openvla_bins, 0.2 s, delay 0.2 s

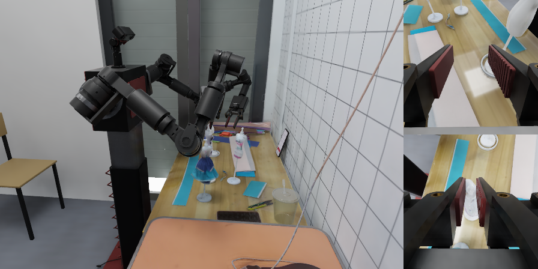R 29 -41 1180, -7 62 78, 99 -3 11, 13. L 169 -54 1536, -36 79 -49, -89 -15 42, 43. Camera 640, 0 -94 -34

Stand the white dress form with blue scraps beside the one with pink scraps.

128 128 128 128 128 128 119 128 128 128 128 128 128 133
